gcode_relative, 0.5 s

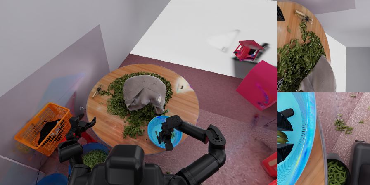R 348 -241 24, 0 0 -100, -13 99 0, 24. L 475 332 228, 93 -25 -25, -26 -96 -1, 94. Camera -78 -67 1147, 65 2 -76, 2 -100 -1

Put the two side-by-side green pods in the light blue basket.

T1 G91 G1 X-0.4 Y-0.1 Z49.2 A-0.1 B0.1 C0.1 S33.9
